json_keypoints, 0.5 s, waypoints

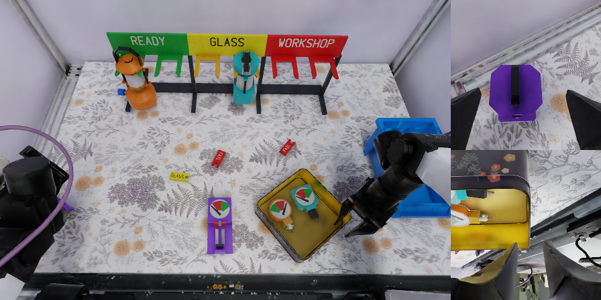R 177 -265 90, -17 19 -97, -79 -61 2, 29. L 223 426 176, 50 79 -35, 85 -53 3, 98. Camera 14 7 708, 50 0 -87, 1 -100 1
{"right": {"points": [197.3, -287.5, 206.2, 196.3, -250.2, 89.6, 157.8, -280.1, 90.6]}, "left": {"points": [162.6, 331.0, 217.4, 273.2, 394.7, 177.5, 173.2, 457.0, 174.1]}}

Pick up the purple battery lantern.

{"right": {"points": [196.9, -288.4, 207.5, 195.8, -248.9, 91.5, 156.3, -279.7, 92.2]}, "left": {"points": [158.2, 333.1, 205.9, 265.8, 401.0, 164.6, 163.4, 460.4, 165.1]}}
